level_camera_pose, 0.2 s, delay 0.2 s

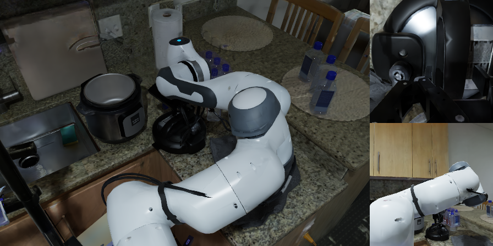R -21 842 880, 0 100 0, -69 0 73, 56. Camera 1093, 0 70 71, 100 0 0
R495710470500600500431500573056

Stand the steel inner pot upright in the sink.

R492684469500600498431501573056
